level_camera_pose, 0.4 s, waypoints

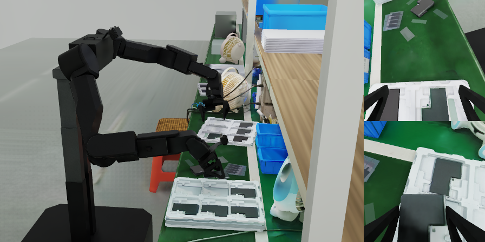R 140 716 1416, 64 76 5, 12 -4 -99, 65. L 150 688 1921, -7 70 -71, -94 20 29, 99. Camera 805, 0 34 94, 100 0 0
R535679604564576505512496401065 L538672730493570429406520529099

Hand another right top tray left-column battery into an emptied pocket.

R534673624567571519537489408052 L531665713498560420409532527100
